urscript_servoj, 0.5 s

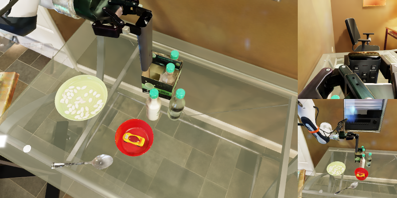R joints 8 15 27 -127 -116 102 -35, 646 176 314, 88 -48 0, -48 -88 -5, 51. Camera 639 -186 633, 3 45 -89, 100 -7 0
servoj([0.1441, 0.2699, 0.4742, -2.2173, -2.0174, 1.7722, -0.6146])
rq_move(106)

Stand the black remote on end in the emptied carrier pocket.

servoj([0.1144, 0.2757, 0.4444, -2.2105, -2.1247, 1.8601, -0.6296])
rq_move(222)
